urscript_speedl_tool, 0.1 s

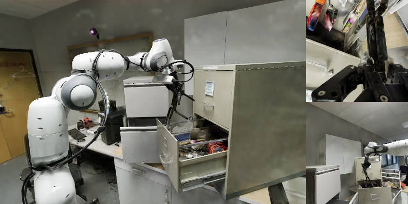R 142 177 922, 31 88 36, -72 -3 69, 24. Camera 784, -1 23 97, 100 5 0

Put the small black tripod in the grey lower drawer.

speedl(in_tool([0.002, 0.002, 0.008, 0.02, 0.00, 0.03]), a=5)
rq_move(255)
